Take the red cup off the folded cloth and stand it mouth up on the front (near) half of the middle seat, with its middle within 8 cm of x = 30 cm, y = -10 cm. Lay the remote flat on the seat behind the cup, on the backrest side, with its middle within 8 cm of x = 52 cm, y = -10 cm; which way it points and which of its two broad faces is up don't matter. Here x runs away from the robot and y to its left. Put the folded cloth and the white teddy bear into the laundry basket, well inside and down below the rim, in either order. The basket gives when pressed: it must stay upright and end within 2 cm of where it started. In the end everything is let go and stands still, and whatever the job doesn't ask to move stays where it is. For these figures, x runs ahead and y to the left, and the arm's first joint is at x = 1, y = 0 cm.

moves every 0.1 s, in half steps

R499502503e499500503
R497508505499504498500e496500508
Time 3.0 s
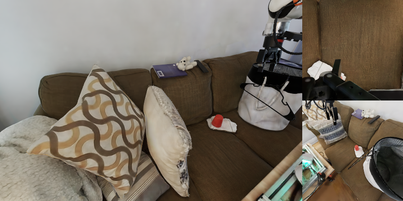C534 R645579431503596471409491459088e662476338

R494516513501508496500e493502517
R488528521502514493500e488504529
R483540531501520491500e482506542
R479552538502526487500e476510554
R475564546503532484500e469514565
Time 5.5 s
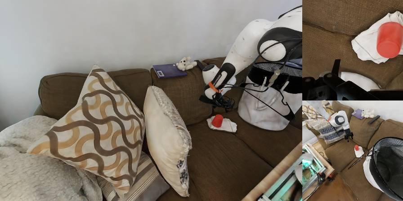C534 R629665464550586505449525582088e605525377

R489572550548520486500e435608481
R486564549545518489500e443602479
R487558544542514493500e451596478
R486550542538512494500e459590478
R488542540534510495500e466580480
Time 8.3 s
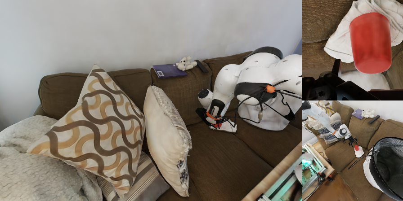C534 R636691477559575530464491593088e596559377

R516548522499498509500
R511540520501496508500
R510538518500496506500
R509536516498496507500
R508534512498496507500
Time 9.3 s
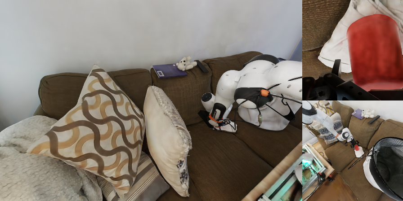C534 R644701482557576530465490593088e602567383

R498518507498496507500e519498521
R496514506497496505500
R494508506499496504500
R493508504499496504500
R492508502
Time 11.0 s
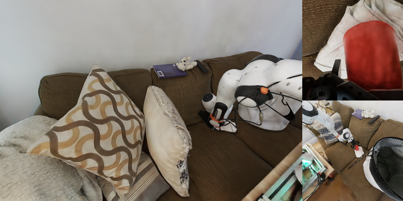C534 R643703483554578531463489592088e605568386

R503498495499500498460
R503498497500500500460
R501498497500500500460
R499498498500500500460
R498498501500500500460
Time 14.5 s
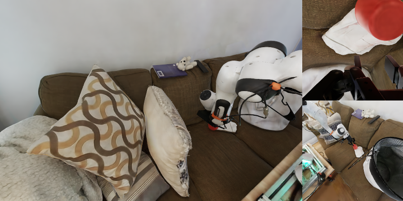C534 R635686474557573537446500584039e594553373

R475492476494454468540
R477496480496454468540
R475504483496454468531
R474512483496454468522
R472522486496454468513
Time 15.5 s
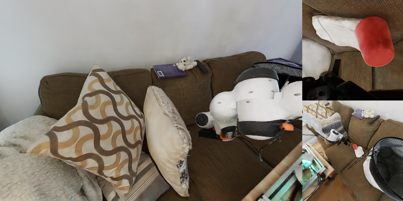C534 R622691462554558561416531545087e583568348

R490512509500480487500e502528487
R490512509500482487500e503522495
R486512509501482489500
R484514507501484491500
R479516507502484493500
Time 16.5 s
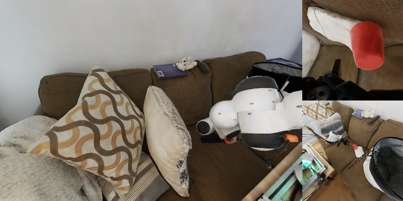C534 R620693459550555567414543529087e583573342

R493508517
R493508517
R494508515
R497508509
R497506505
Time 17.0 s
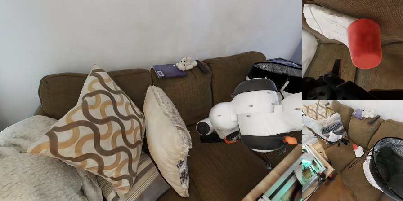C534 R619694461549554569414542529087e583575343

R499504503
hold
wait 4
R514514518
R530528541496502499500
R540540558
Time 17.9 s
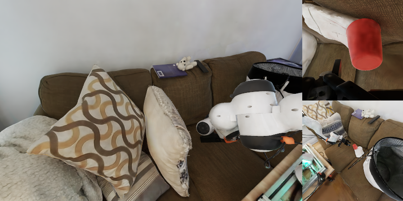C534 R621695464549553569414541529087e584577345

R543546566
R530540553496500499500e527524569
R521536544e526518561
R514532535
R506522525
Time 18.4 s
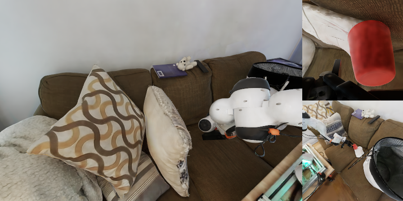C534 R627701473550555567414542529087e589581356

R507522523
R509522520
R509522522e517510532
R508518518e515502533
R508514518
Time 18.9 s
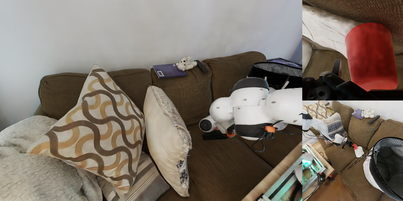C534 R629704476548556568413542527087e591582361

R509512516
R507512515
R509514514
R509514514e516498530
R508512510e513496527
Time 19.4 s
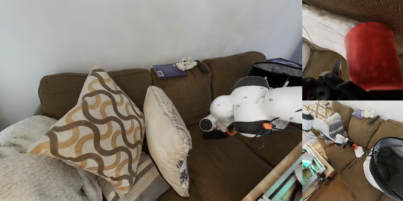C534 R630706479548556568413542527087e593583365

R506510506
R501506502
hold
R496502495
R498502494
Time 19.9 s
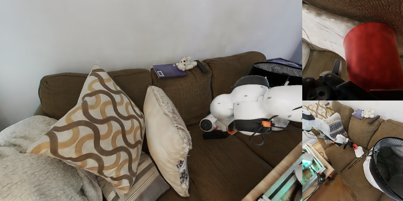C534 R631707480548555568413542528087e594583367

R500500494
R501498497
hold
hold
hold
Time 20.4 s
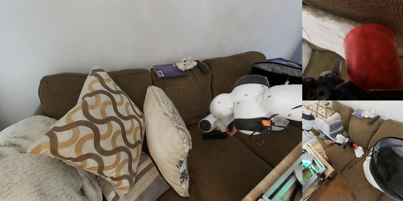C534 R631707479549554568414542529087e594582367

hold
hold
hold
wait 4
R501500497497500499460
R501500497498500501460
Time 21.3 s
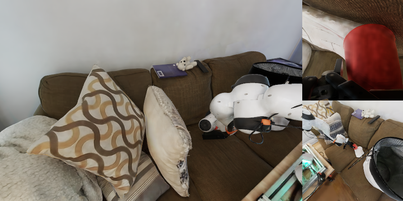C534 R631707479549555567414542529079e594582367

R501500497498500501460
R502500499500500500460
R502500499500500500460
R502500499500500500460
R502500499500500500460
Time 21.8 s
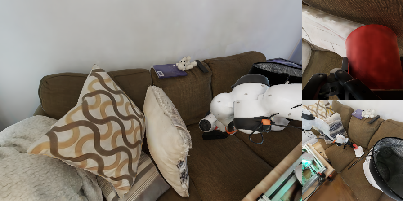C534 R631707479550555567414542529068e594582367

R502500499
R499500498
R499500498
R497500499
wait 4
R498470494
R498440488
R498412482
R498394480e463412472
R500416481e473426482
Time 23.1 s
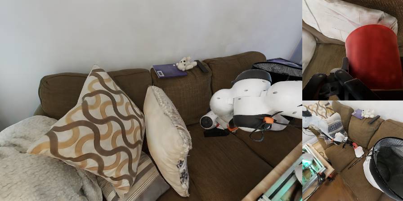C534 R631697478550554568415544528068e591576364

R501446485
R503472491
R505488496
R504496499
hold
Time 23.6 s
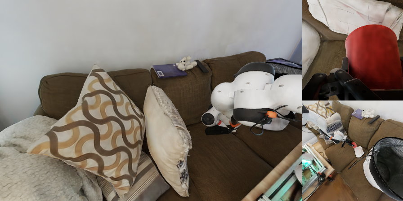C534 R631692476550555567415544528068e589570363

hold
R497496505
R497496505
R499496504
hold
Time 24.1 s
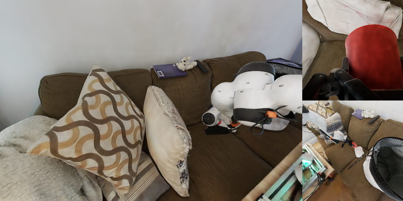C534 R631692476549555567414542529068e589569364

hold
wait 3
R496500482489506510490
R493500466476512518490
R491496453466518526490
R490494444459522530490
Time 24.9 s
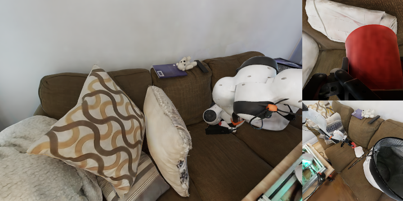C534 R630693472548564561412538529068e591563368

R488488443454524534490
R485484442455524536490
R481482441455522536490
R480482439455522536490
R481482437457522535490
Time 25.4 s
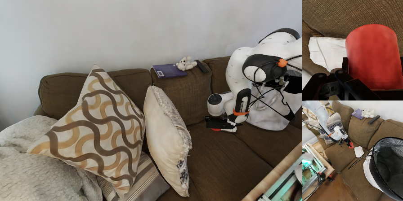C534 R628693463539584538409528532068e604543384

R485482435456522531490
R490480436457522529490
R492480435457522529490
R493480435457522529490
R495482432456522527490
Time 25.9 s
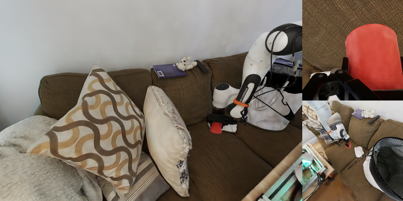C534 R625692452522597511409517538068e631529398

R495484432456520527490
R492486431455520529490
R490488430455520529490
R490488430456520531490
R488490430456520531490
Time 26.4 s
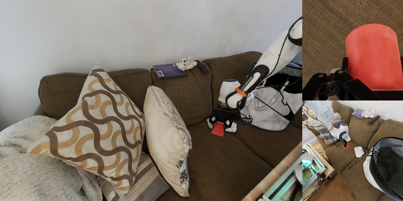C534 R623689441502598483412510547068e657527404

R484494432454520532490
R480498433454520534490
R476500434454522534490
R473500437455522536490
R472500442453522536490
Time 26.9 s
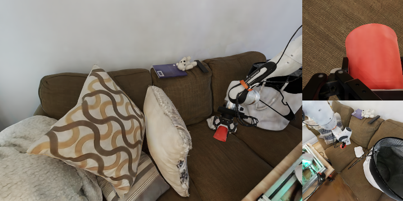C534 R622688429483591462416507554068e674530404

R470498447454522538490
R467498450454524540490
R465496452454524540490
R464494453454524540490
R462496456454524540490
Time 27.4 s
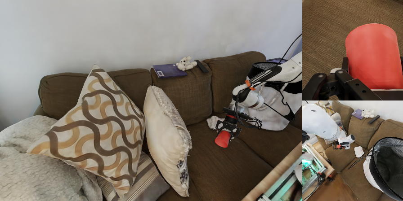C534 R620687416460572443423507563068e689541403

R462496456457524542490
R462520462459524541490
R464542468462524538490
R467560481470520531490e508628499
R470568493476514525490e490616503
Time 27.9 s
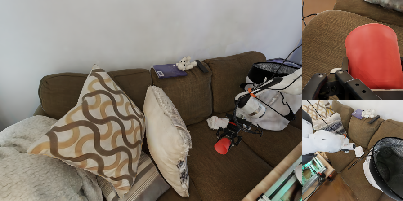C534 R618692408443551436429508570068e698556402

R475564500483510518490
R477542507487506513490
R480534511490504509490
R485526511492502509490
R489524510492502509490
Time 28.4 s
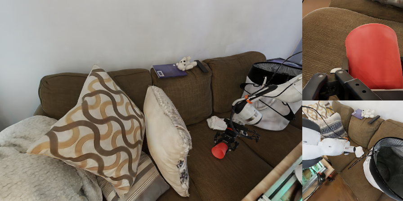C534 R616701407439547436431508572068e696567402

R490524508492502509490e462528512
R491524505492504509490e460526513
R491522505494502506490
R489520506494502506490
R487518506494502506490
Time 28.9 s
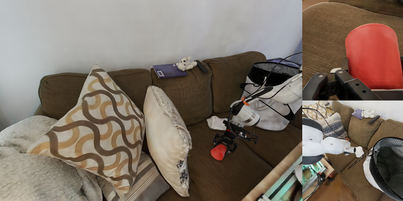C534 R616705408439547436431508572068e692569403

R489512504494502508490
R490508503494502508490
R490504503494504508490
R490502503494504506490
R490502503494504506490
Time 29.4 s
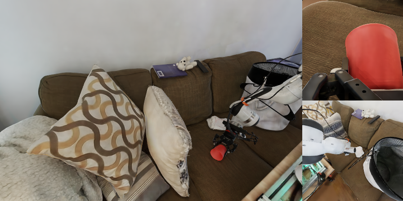C534 R616706408439547436431508572068e691570403

R490502503494504506490
R492502502494502506490
R494502502495500504490
R496502501
hold
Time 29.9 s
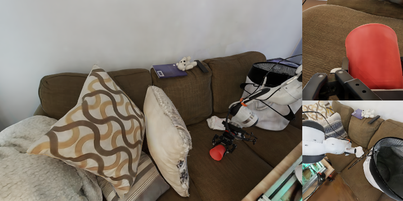C534 R615706408437543435431508572068e690572403

hold
hold
hold
hold
R502498499500500500520
R502498499500500500520
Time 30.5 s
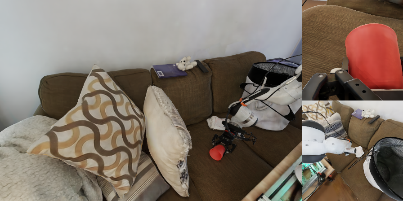C534 R615706408437543435431508572071e689573404

R502498499500500500520
R502498499500500500513
hold
hold
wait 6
R500498500513500487500
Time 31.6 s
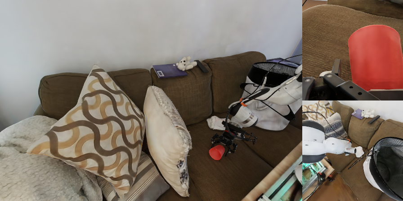C534 R615707408437543435431508572088e689572404

R500500500524498477500
R501500497535496465500
R502496493539494458500
R506492487539492452500
R510492486540492449500
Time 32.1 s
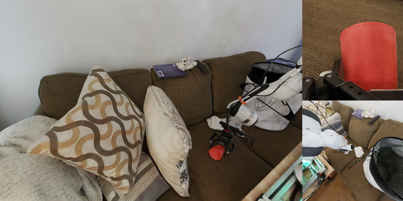C534 R613709410445562445433505574088e687562406

R514490485540492449500
R515490489541492451500
R516488491541492451500
R515488493541494453500
R511486496541494453500
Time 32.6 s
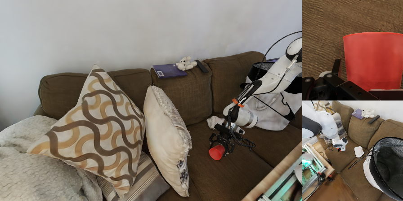C534 R615710409470588463431508572088e666547409

R510484497542494455500
R506484500543494457500
R504482501543496457500
R504484501543498458500
R503484503545498458500
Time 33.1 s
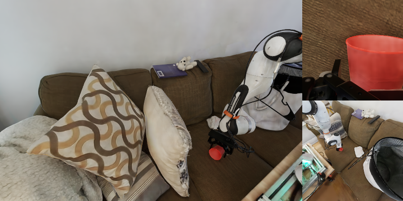C534 R616710409498599485431509572088e632540401

R501484504546496460500
R501486504544496460500
R499488503544496462500
R501496504544496462500
R506502504534496474500
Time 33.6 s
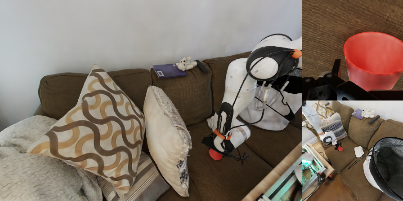C534 R615708410522597508431510572088e598541377

R509508503522496484500
R515510506511500494500
R519510513
R516508516
R509508510
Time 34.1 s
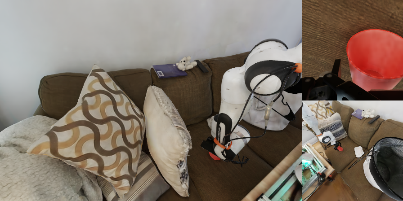C534 R617708410529594516432508572088e590545365

R501510504
R496510499
R492508494
R494506494
R496502495
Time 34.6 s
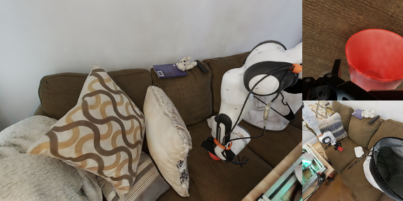C534 R617709410528595517432507573088e590546366

hold
hold
hold
R500498500500500500460
R501498502500500500460
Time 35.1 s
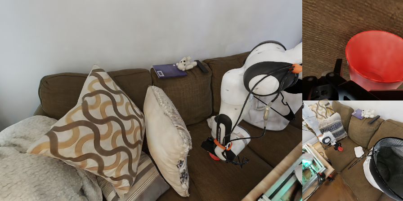C534 R616709410528595517431507572079e590546366

R501498502500500500460
R501498502500500500460
R501498502500500500460
R501498502500500500460
R501498502500500500460
